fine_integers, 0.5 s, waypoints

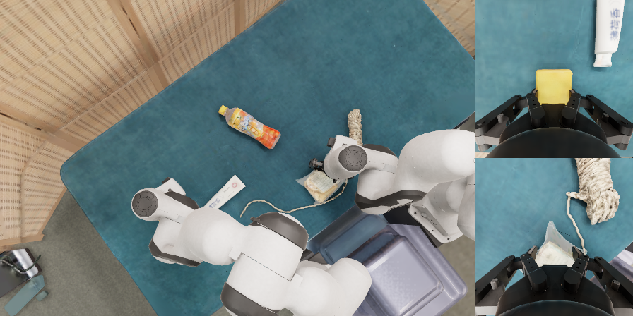R 264 -10 28, -1 0 -100, -77 -63 0, 75. L 462 501 21, -1 0 -100, -99 -14 1, 58. Camera 318 311 1444, 10 -7 -99, -55 -83 0
26385,-971,2816,28372,-13431,-96,7529,46194,50050,2124,23672,-20542,-157,5813

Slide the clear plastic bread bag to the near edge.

26256,-995,3523,28482,-13236,-115,8500,46323,50085,2123,23658,-20562,-78,8500
